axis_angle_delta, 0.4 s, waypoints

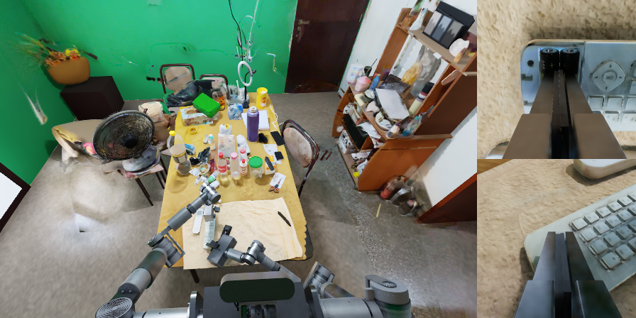R 395 204 35, 46 70 -55, 83 -56 -1, 0. L 571 191 32, 0 0 -100, -100 5 0, 0. Camera -63 36 1266, 66 -2 -75, -5 -100 -2

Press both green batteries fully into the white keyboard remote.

right rotation: -0.62 0.71 -0.34 0.6
left position: 0.0 0.0 -0.4; rotation: -0.43 0.65 -0.63 0.3
